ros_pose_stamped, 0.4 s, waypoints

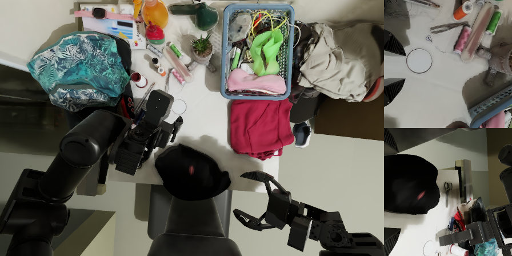R 161 -96 159, 9 85 -51, 99 -11 0, 94. L 351 95 69, 34 -26 -91, -39 -91 11, 33. Camera 348 36 706, -4 -1 -100, 8 -100 1
right_pose: {position: {x: 0.1612, y: -0.0960, z: 0.1594}, orientation: {x: -0.648, y: -0.581, z: -0.367, w: 0.329}}
right_gripper: {position: 0.0944}
left_pose: {position: {x: 0.3515, y: 0.0948, z: 0.0691}, orientation: {x: 0.959, y: -0.185, z: 0.194, w: 0.097}}
left_gripper: {position: 0.0327}

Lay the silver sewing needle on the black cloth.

right_pose: {position: {x: 0.1370, y: -0.0458, z: 0.1494}, orientation: {x: -0.582, y: -0.641, z: -0.336, w: 0.369}}
left_pose: {position: {x: 0.3486, y: 0.1307, z: 0.0431}, orientation: {x: 0.989, y: -0.151, z: -0.002, w: -0.004}}
left_gripper: {position: 0.0323}
